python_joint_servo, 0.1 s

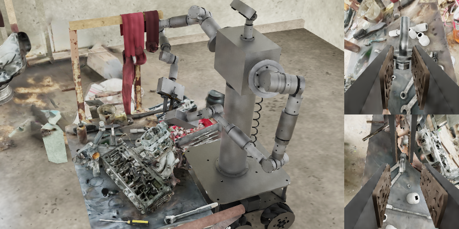R joints 127 -49 -137 -129 39 39 -12, 308 -118 191, 41 71 -58, 82 -1 57, 29. L joints 76 106 -39 -106 -1 52 32, 333 -58 152, 40 -71 -58, -82 1 -57, 16. Camera 869 1469 1317, -29 -77 -56, -94 35 0
right.servo_j([2.212, -0.850, -2.392, -2.247, 0.685, 0.679, -0.215])
right.gripper.move(0.029)
left.servo_j([1.324, 1.855, -0.685, -1.853, -0.016, 0.899, 0.566])
left.gripper.move(0.016)

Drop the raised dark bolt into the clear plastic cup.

right.servo_j([2.214, -0.865, -2.392, -2.240, 0.675, 0.691, -0.214])
left.gripper.move(0.000)
